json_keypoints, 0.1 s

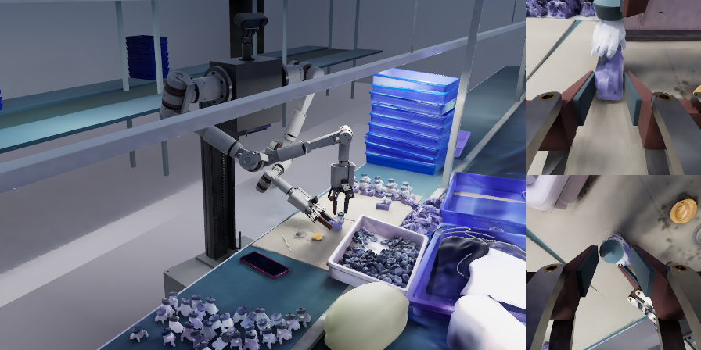R 568 7 88, -1 1 -100, -51 -86 0, 37. L 531 -2 22, 82 25 -51, 29 -96 -1, 30. Base. Camera 1630 -1481 892, -66 66 -34, 71 71 0
{"right": {"points": [569.8, 6.0, 207.5, 583.1, 31.6, 87.6, 553.7, -17.6, 87.5]}, "left": {"points": [431.7, -32.4, 82.3, 537.9, -26.0, 21.4, 523.4, 22.1, 22.0]}, "base": [0.0, 0.0, 0.000]}

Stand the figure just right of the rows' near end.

{"right": {"points": [570.3, 4.8, 220.3, 583.8, 30.6, 100.3, 554.1, -19.1, 100.2]}, "left": {"points": [431.4, -33.2, 84.2, 533.3, -12.7, 23.5, 527.6, 6.5, 23.6]}}
